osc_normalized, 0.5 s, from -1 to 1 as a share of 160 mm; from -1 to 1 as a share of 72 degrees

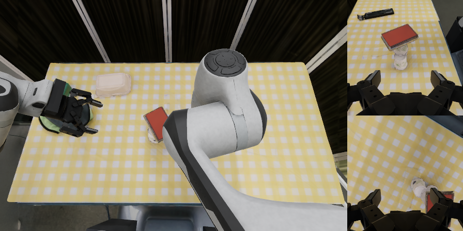R 431 -89 276, 0 0 -100, -55 84 0, 85. L 435 251 275, 3 -71 -70, -100 -4 1, 85. Camera 224 -20 867, 37 4 -93, 7 -100 -1

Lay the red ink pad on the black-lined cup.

[-0.008, -0.005, 0.004, -0.001, -0.001, 0.002, -1.00, 0.000, 0.000, 0.000, 0.000, 0.000, 0.000, -0.99]
